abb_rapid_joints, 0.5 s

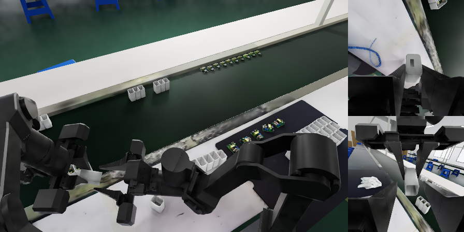R joints 39 97 26 71 -18 -12, 295 106 210, 55 84 0, 82 -53 21, 47. L joints -1 100 92 -82 20 -57, 316 139 217, 1 -33 -94, 83 -52 19, 21. Camera -14 82 689, 61 -33 -72, -48 -88 0
T_ROB_R: MoveAbsJ [38.6,97.0,26.1,70.6,-18.0,-12.4], vmax, fine, tool0;
T_ROB_R: g_MoveTo 46.7;
T_ROB_L: MoveAbsJ [-0.7,99.6,91.7,-81.5,19.5,-56.9], vmax, fine, tool0;
T_ROB_L: g_MoveTo 21.3;

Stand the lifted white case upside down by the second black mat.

T_ROB_R: MoveAbsJ [37.1,67.1,24.9,32.2,-17.4,-15.5], vmax, fine, tool0;
T_ROB_R: g_MoveTo 54.2;
T_ROB_L: g_MoveTo 17.1;
